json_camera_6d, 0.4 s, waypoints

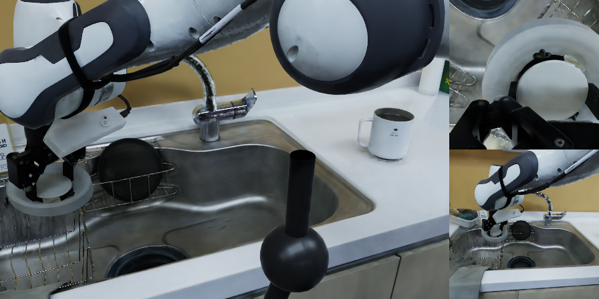R -321 69 767, -20 82 54, -53 38 -76, 75. Camera 742, 0 -89 -45
{"arm": {"position": [-0.321, 0.069, 0.767], "rotation": [0.826, 0.438, -0.355, -0.527, 0.377, -0.762], "gripper": 0.075}}

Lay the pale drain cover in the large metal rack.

{"arm": {"position": [-0.369, 0.096, 0.765], "rotation": [0.834, 0.429, -0.348, -0.517, 0.386, -0.764], "gripper": 0.035}}
